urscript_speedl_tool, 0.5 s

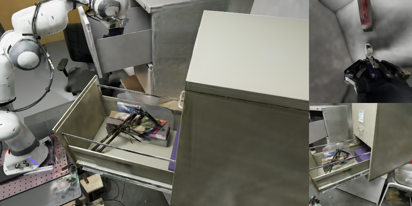R -241 598 1012, -26 96 4, 96 26 6, 15. Camera 1022, -1 71 70, 100 1 0

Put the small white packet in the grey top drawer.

speedl(in_tool([-0.001, 0.003, 0.017, 0.02, -0.05, 0.03]), a=5)
rq_move(138)
